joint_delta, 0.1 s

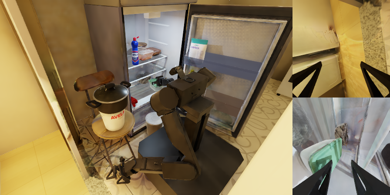R joints -22 8 -1 -104 74 57 20, 551 -277 491, 91 -22 -36, 35 -6 93, 49. L joints -46 -9 35 102 -41 -4 -31, 40 558 298, 32 80 -50, -19 -47 -86, 99. Camera -443 701 1224, 63 -53 -56, -64 -77 0

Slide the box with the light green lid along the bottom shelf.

R476508490522490511490501 L500500500500500500500501
